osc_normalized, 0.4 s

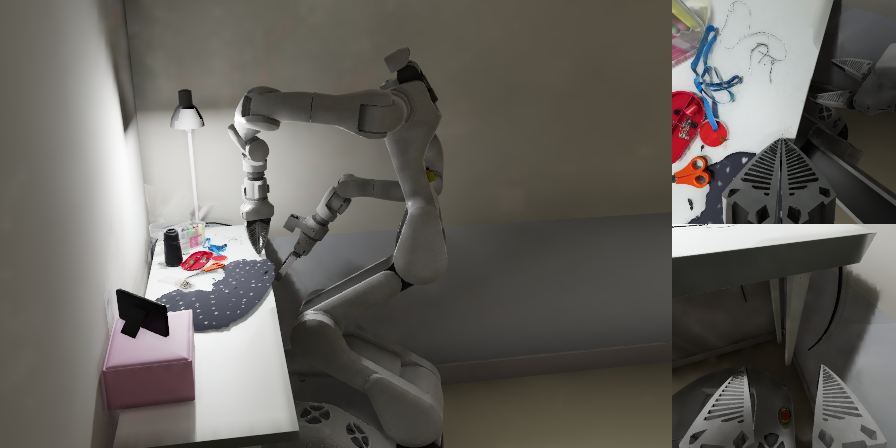R 246 -240 -138, 58 0 -81, -1 -100 0, 119. L 278 -47 18, 0 0 -100, -85 -53 0, 0. Base. Camera -218 1860 820, 12 -93 -34, -99 -13 0

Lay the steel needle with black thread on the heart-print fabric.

[0.000, 0.000, 0.000, 0.000, 0.000, 0.000, -0.98, -0.031, 0.119, 0.166, 0.009, 0.001, -0.007, 1.00, 0.000, 0.000, 0.000]
